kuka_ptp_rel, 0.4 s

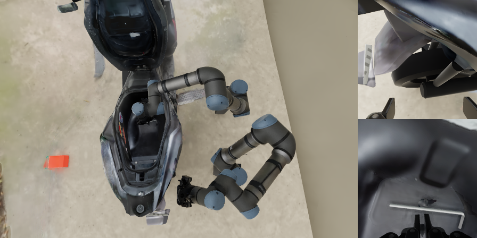R joints 100 -56 83 -115 -84 70, 641 -35 567, -5 10 -99, -87 -49 0, 9. L joints -43 -54 -110 -85 70 41, 378 375 919, 48 2 -88, 3 -100 0, 87. Camera 391 208 2047, 1 -19 -98, -100 -7 0

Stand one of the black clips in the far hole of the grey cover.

R: PTP_REL {A1 0.13, A2 -3.41, A3 -4.41, A4 -1.82, A5 12.01, A6 -13.72}
R: GRIP(0.4)
